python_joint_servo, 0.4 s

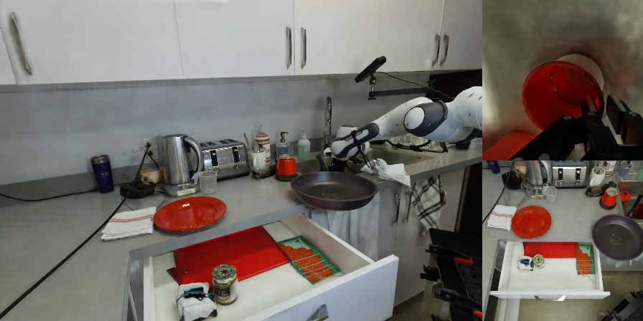R joints -56 74 17 -49 -15 135 -91, 577 -608 86, 20 -12 -97, -72 65 -23, 19. Camera 355 708 573, 52 -82 -25, -85 -52 -7
arm.servo_j([-0.973, 1.289, 0.288, -0.861, -0.266, 2.352, -1.581])
arm.gripper.move(0.019)

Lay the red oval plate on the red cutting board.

arm.servo_j([-0.963, 1.306, 0.291, -0.831, -0.260, 2.331, -1.592])
arm.gripper.move(0.042)
